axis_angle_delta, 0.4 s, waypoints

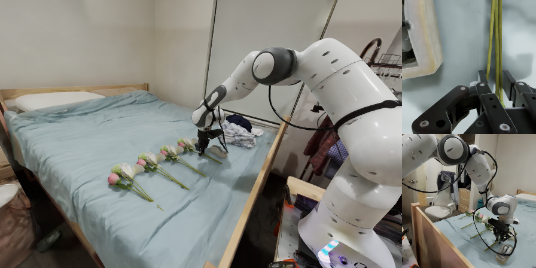R 619 -231 21, -4 5 -100, 3 100 5, 25. Camera 192 477 537, 48 -77 -42, -82 -57 10

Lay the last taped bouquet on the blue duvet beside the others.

position: 1.0 0.5 0.1; rotation: 0.54 -0.78 -0.31 1.8; gripper: 4.9
